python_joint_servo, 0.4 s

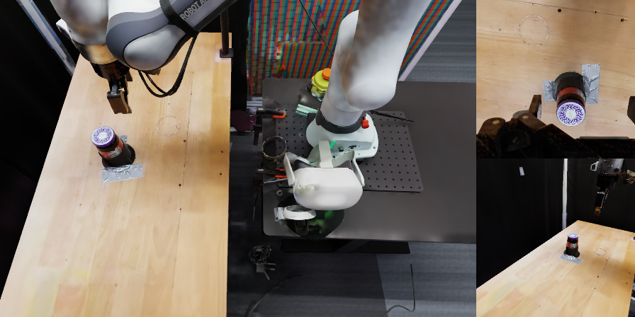R joints 0 -2 11 -122 -5 124 3, 542 94 301, 6 -8 -100, -19 98 -9, 84. Camera 248 536 884, 3 -45 -89, -100 -8 0
arm.servo_j([0.005, -0.038, 0.198, -2.127, -0.093, 2.167, 0.056])
arm.gripper.move(0.084)

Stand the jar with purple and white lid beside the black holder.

arm.servo_j([0.002, 0.176, 0.194, -1.967, -0.109, 2.202, 0.076])
